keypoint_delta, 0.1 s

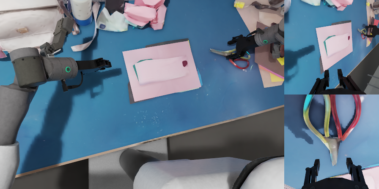R 557 802 356, -26 96 5, -19 0 -98, 59. L 26 680 212, 67 68 29, 68 -72 11, 20. Camera 852, 21 96 18, 98 -21 0

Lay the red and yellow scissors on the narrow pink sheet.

R502506501500501505501501495 L500500500503497501497503500
